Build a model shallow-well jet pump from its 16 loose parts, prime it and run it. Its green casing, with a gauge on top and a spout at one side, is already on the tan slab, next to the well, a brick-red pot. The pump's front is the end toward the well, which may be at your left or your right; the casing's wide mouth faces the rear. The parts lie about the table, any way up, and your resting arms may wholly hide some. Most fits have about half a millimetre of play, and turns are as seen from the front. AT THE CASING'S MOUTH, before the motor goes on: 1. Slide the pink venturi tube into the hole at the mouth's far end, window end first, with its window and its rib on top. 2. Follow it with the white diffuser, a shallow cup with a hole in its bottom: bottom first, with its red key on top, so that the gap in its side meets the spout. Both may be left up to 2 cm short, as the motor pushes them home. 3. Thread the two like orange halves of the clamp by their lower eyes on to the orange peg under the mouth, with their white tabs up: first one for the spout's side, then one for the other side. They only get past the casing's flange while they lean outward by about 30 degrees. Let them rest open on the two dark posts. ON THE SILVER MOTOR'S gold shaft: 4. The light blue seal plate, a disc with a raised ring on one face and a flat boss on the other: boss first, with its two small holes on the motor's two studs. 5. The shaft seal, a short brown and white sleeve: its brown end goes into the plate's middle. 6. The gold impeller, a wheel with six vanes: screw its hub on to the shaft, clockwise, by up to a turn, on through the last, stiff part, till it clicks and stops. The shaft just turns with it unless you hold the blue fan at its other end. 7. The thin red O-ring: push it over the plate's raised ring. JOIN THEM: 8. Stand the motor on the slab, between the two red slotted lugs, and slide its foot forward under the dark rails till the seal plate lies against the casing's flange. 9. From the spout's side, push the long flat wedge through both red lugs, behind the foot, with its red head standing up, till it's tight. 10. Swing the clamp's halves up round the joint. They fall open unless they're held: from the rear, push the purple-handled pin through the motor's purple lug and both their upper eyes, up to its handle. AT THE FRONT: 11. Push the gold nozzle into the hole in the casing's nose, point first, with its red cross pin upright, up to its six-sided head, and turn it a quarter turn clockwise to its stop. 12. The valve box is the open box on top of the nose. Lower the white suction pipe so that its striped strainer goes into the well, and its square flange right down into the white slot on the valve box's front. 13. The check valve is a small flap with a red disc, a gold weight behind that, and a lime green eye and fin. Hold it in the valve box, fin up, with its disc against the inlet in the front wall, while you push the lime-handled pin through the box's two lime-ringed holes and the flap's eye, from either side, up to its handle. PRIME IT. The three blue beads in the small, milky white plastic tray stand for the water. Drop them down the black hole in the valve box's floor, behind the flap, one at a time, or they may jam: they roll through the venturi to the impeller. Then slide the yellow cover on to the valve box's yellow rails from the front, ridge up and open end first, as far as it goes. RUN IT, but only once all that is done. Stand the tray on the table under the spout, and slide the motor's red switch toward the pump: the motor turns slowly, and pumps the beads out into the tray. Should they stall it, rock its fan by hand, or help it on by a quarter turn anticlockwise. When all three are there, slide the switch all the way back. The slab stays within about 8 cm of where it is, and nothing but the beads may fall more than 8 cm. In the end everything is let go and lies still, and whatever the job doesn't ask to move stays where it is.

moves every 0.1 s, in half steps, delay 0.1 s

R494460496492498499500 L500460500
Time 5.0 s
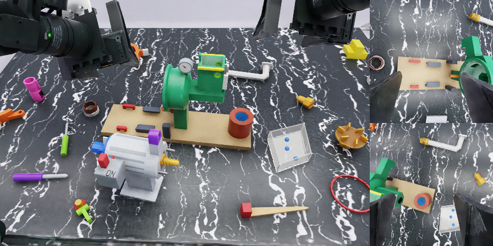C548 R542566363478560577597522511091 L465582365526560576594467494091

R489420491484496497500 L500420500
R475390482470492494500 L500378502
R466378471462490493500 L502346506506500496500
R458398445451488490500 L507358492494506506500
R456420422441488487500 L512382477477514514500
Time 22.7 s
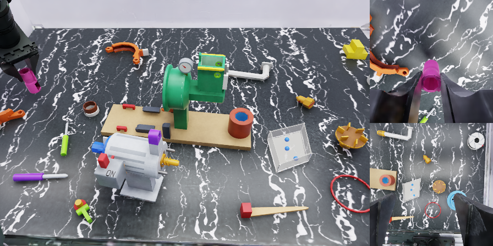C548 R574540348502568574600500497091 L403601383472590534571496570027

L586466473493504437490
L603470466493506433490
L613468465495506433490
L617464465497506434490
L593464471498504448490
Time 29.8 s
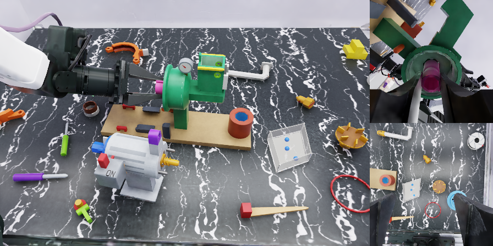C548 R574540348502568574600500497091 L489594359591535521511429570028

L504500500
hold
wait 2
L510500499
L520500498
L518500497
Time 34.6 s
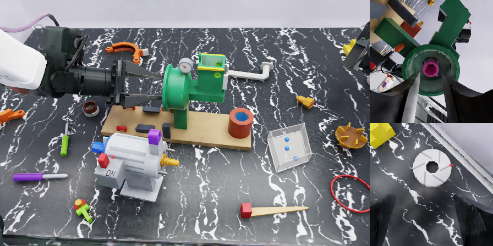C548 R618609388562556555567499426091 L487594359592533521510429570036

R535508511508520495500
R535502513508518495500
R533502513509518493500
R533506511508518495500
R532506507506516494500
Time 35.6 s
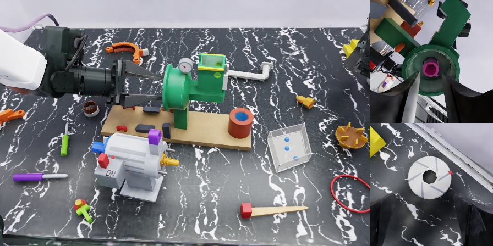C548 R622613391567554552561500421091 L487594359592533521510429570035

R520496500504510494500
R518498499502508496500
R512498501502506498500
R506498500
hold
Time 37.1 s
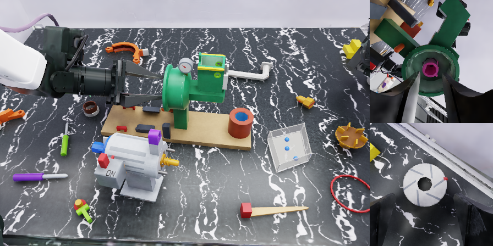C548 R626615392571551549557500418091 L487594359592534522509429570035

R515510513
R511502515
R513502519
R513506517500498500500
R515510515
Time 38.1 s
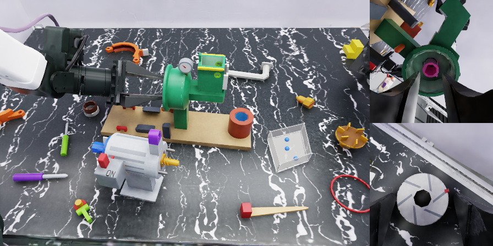C548 R630618394572551547555500416091 L487594359592534521509429570035

R500498506
R500498506
R502498504
hold
R500500500500500500460
R500502500500502500460
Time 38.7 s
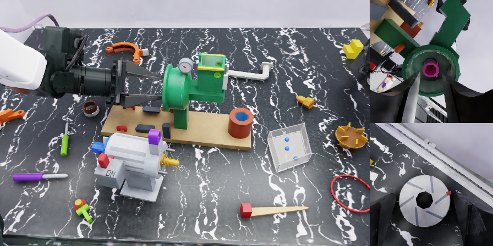C548 R630618395571552549557500418081 L487594359592534521509429570035

R498502500500502500460
R498502498500502500460
R498502498500502500460
R498502498500502500460
R498490498
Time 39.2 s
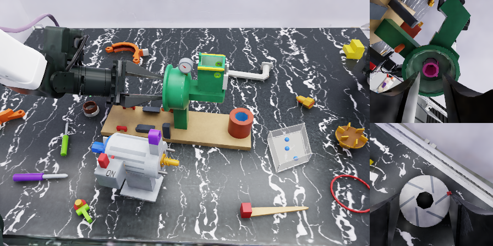C548 R630618395571552549557500418071 L487594359592534521509429570035

R498476498
R498464496
R498452496
R498454496
R498454496
R500456498
R500456500506502498490
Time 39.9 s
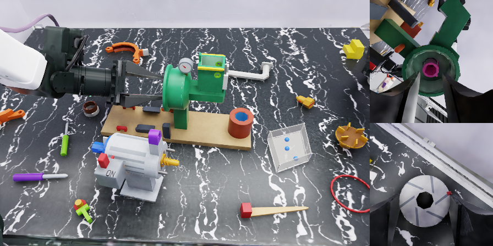C548 R630618395570553547557498418071 L487594359592534521509429570035

R500456500506502498490
R500456500506502498490
R500458502506502498490
R502466502506502498490
R500484502
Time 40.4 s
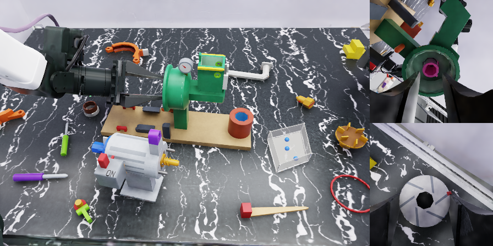C548 R630612395571552548556500417071 L487594359592534521509429570035

hold
R498512496
R500512498
R500510498
R500510498
R498510498
R498510498
R500510498
R500510498
R500510498
R498510500
R500508498
R500508498
R488480497509494511490 L500462498516500499500
R472450496520490524490 L500424498532498499500
R446430492527484534490 L500388496546498496500
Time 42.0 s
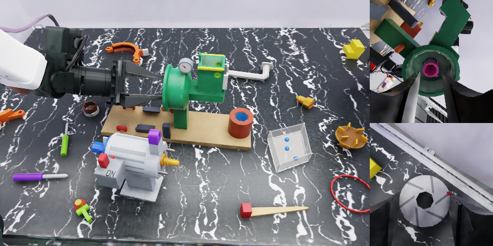C548 R629611395570552549556503417071 L487593359592533522509428569035

R427410486533478543490 L498358498559496495500
R415406487533476545490 L498360498561496495500
R405424484528474546490 L498376498556494496500
R417458483517476541490 L500404500546496500500
R409478479511474543490 L502402502546494500500
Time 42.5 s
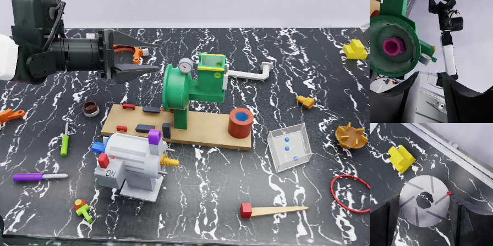C548 R618595394552554565560530426071 L486572359592523533505412546035

R401478478508474545490 L502392504550494498500
R409478479509476539490 L502396504546494498500
R404466476511476539490 L502384504552492498500
R395460478511472541490 L500382502554490498500
R399468478509474539490 L500392500550490498500
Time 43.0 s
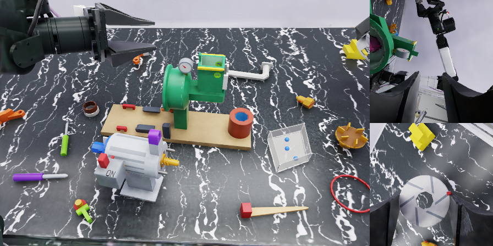C548 R606592392534560572559546434071 L486560359590516540504404529035

R393468478507472541490 L500388500552490498500
R390470473505472542490 L498386500554488498500
R396476474503472538490 L498392500550488498500
R392472471501472540490 L496388498554486498500
R390470469501470542490 L496386496556484498500
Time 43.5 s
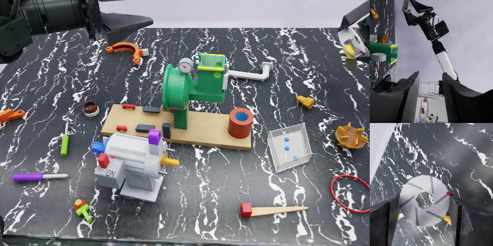C548 R591586390513562577555560442071 L485548359588507546503400509035

R396474470499472540490 L496394496552486498500
R392470467499470542490 L494394494554482498500
R388466467497470542490 L492396493554480498500
R396466468497472538490 L492404493550480498500
R390460467495470540490 L491404491552478498500
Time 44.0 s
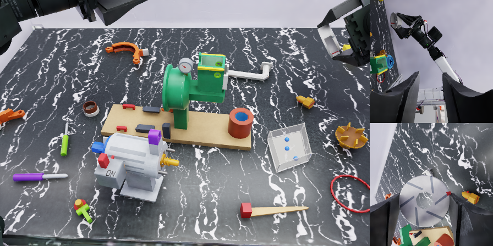C548 R575584387491565576548569446071 L485538358585497553504401489035

R388454467495470540490 L487408493552476500500
R398450472497472538490 L487414491550476500500
R396442474497470538490 L487422489550474500500
R394434476497468540490 L485430489550470502500
R402436476497470536490 L485442491544472501500
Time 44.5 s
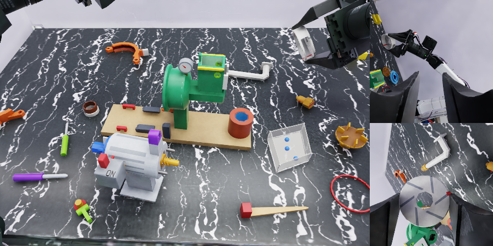C548 R560582383470566569541574447071 L484530357579486560508405468035

R396442474493468538490 L483464491540468503500
R392450469487468539490 L481480492538466505500
R400458470485470535490 L483488493534466507500
R398462470483468537490 L480498494531464509500
R396466468479466536490 L478506496531460510500
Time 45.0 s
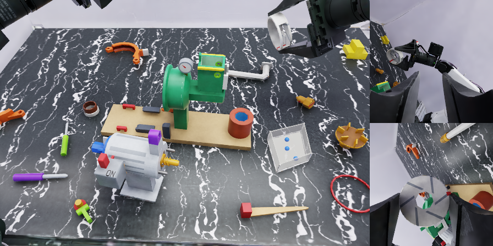C548 R543574380450562560535578449071 L483530356570480569518412456035

R404468468479468532490 L478510496529462510500
R398464466479466532490 L478526500527462514500
R397460462477466532490 L478532504525462516500
R405462464477468532490 L478532504523464516500
R403462462475466532490 L480540504519464520500
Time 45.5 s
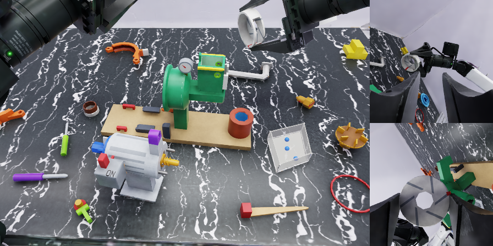C548 R527571377433559545532577445071 L482542355560482578535419454035

R401462460475466532490 L479542508516464521500
R405460460476466530490 L481540511514466521500
R401458458476464528490 L485546517512468523500
R401454456476464528490 L490550525508470525500
R405454456476464528490 L494554528504474526500
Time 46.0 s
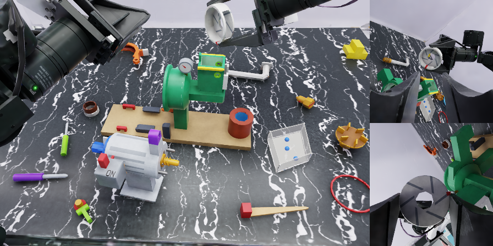C548 R511567374421555528531575441071 L481555356550488586554427459035

R429464460480470523490 L492534521505480518500
R439466461482472521490 L489506513507484511500
R451468466484476519490 L489486507510490503500
R450466468487476517490 L494480502510492499500
R451466466487476517490 L496480502510496499500
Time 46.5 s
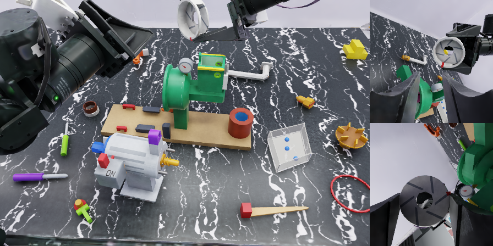C548 R499563371415550515532573439071 L481562359545494589563431464035

R458470467487478515490 L496482500508496499500
R466472469489480513490 L496484500508496499500
R472474472489482513490 L496488500506498498500
R472474472489482513490 L498490500
R472476472489482513490 L498494500
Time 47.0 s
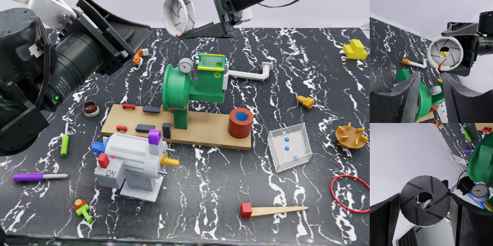C548 R494561370413548509533572439071 L481560359543491590563432462035

R472476472489482513490 L500496500
R478478472491484511490
R484478475491486509490
R488480475493488509490
R490480477493488509490
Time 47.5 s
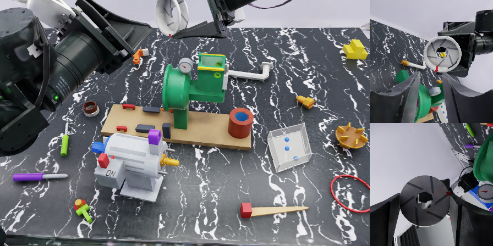C548 R492560369412547506533571438071 L481560359543490590563432462035

R492482477493488509490
R492482477495488510490
R492484479495488508490
R493486483495490508490
R497492490498494504490
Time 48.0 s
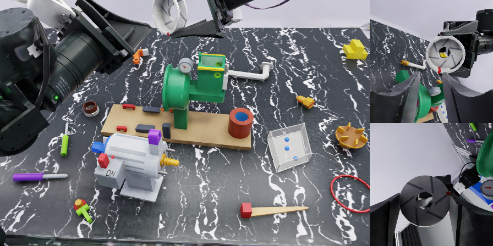C548 R491559367410544502533571438071 L481560359543490590563432462035

R500498494
hold
hold
hold
hold
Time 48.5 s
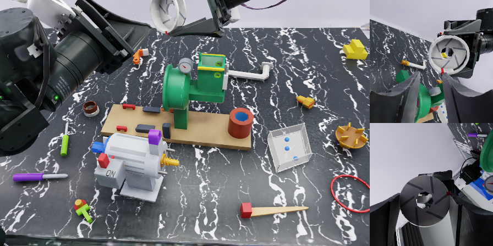C548 R490558366410543500534571438071 L481560359543490590563432462035

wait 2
L503500514496498500500
L506498527494496498500
L506498527494496498500
L512492531494496496500
L510486531497496492500
L509482533497496492500
L506484529497496492500
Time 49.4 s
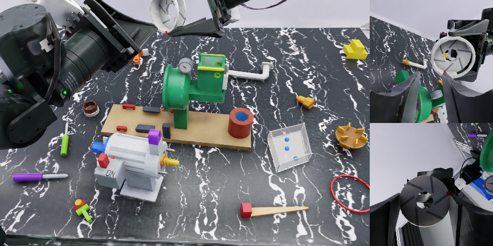C548 R490558366410543500534571438071 L483562363543494590563431465035

L504480524499496492500
L506480525499496492500
L508482527498496494500
L508484529498496494500
L506484527498496494500
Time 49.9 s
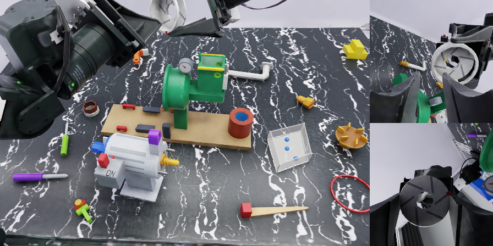C548 R490558366410543500534571438071 L484561366542494591562429467035

L502484520498496494500
L501484516
L499484512
L499486512
L499486512
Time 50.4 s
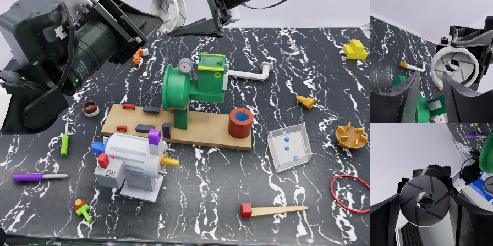C548 R490558366410543500534571438071 L484561367542494591561428467035

L499486512
L499488510
L502496506
L500504504
L500506502
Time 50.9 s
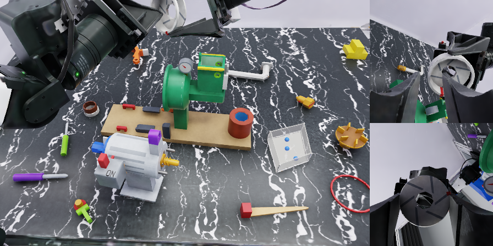C548 R490558366410543500534571438071 L484559368540493591561427468035

hold
hold
L502498498502502500465
L500498498502502500465
L500498498502502500477
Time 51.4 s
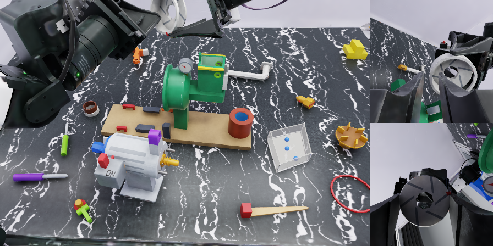C548 R490558366410543500534571438071 L484560368540494591561427468005

hold
hold
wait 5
R500498500500500502514
R500498500500500502513
R500498500500500502513
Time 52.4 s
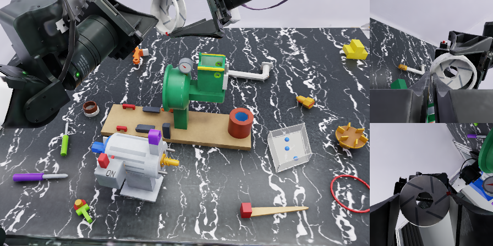C548 R490559366410543500534571438082 L484559369540494591561427468005

R498496500
R498496500
R500496500
R500496500
R522488500
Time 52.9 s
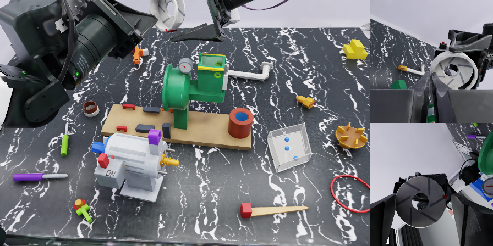C548 R490559366410543501534571439083 L484559369540493591561427468004

R538482499
R548476498
R546476498
R544472495
R537468493
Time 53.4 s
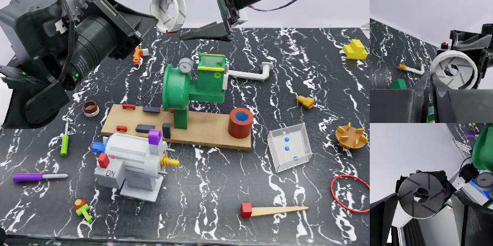C548 R496558367410543500533570436083 L484559368541493591561428467004

R533464491
R529462492
R527456494508498501500
R525454494508498503500
R525454494508498503500
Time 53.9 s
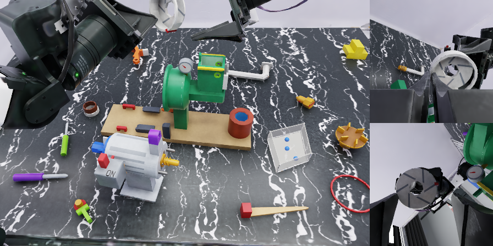C548 R500558367410544499534568435083 L484559368540493591561427467004

R525456494508498503500
R519460493508498503500
R512462495508498503500
R508464495508498503500
R506464494508498503500
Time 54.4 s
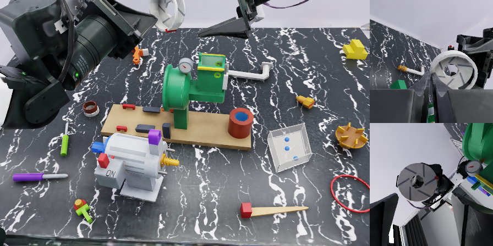C548 R502557367410544500534568435083 L484559368540493591561427467004

R506464494508498503500
R506464496508498503500
R506466496508498503500
R506478496506498502500
R504492498
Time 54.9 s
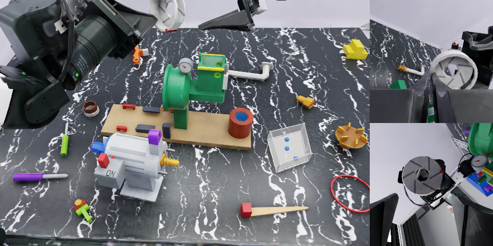C548 R503552366410543501534571438083 L484559368540493591561427467004

R500504500
R498508502
R498508504
R498508504
R498508504
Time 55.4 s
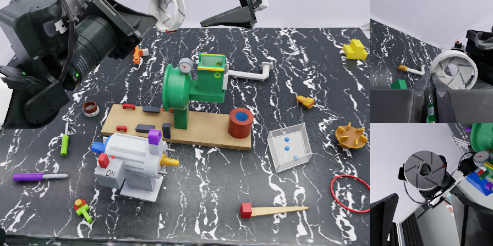C548 R503551366410543500534571438083 L484559368540493591561427468004

R498508504
R498508504
R498508504
R498506504
R498506504 L496512496484500495496
R498506504 L493524489469500488496
R498506504 L489534485455500482496
R500506504 L487536483449500480496
R498506502 L487538487445500480496
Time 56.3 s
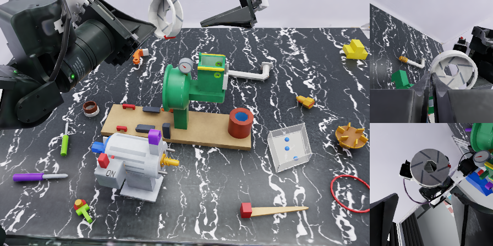C548 R503552366410543500534571438083 L482564366540506591557420480004

R500506502 L489534489444500477496
R500504502 L493532487442504475496
L493530483442504475496
L495530482442506475496
L498528480442506475496
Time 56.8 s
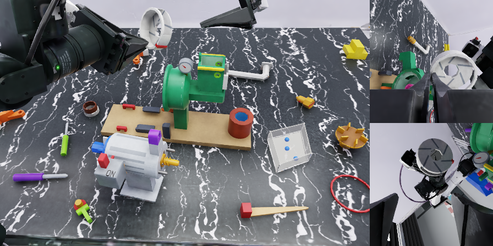C548 R503552366410543500534571438083 L478571364540531586547412510004

L498526478442506475497
L498526478442506475496
L500526478442506475497
L502530478440506475497
L502534478440506475497
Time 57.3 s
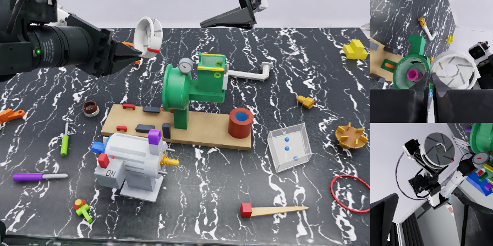C548 R503552366410543500534571438083 L476575362545550574535414538004

L502534476438508475496
L502532476438508475496
L504528476440508473496
L506524474440508473497
L506522472440506473497
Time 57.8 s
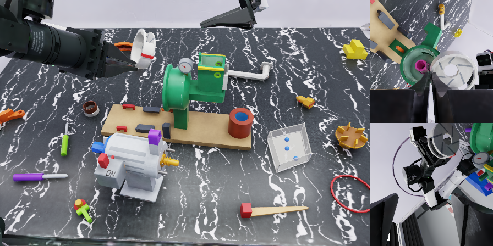C548 R503552366410543500534571438083 L473581359553566554524428565004

L506520474438506473497
L504518474440506473497
L504518474438506473497
L504518470438506471497
L508514471438506471497
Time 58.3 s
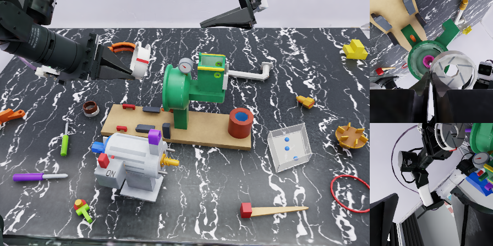C548 R503552366410543500534571438083 L472586357561573531516450585004

L509512469436506471497
L510510469436506469497
L508508471436504469497
L510506469436504469497
L512502469434504469497
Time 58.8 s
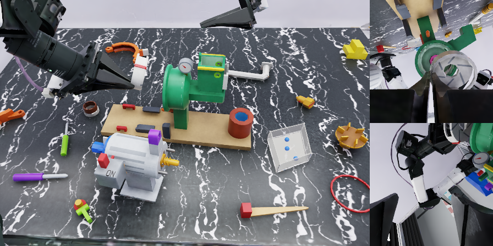C548 R503552366410543500534571438083 L472591355570571507512478597004

L514498469434502469497
L516496471434502467497
L522492470434502467497
L529488468432502467497
L532484472446502472497
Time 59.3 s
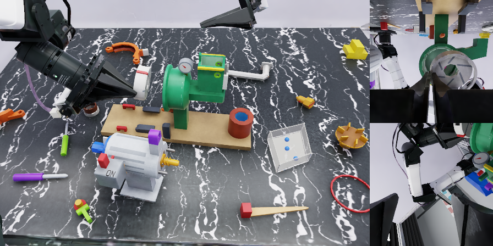C548 R503552366410543500534571438083 L474594353578561486511509599004

L532478476460502477497
L532476480471500482497
L533474483475500484497
L531480486475498484497
L529482488475498486497
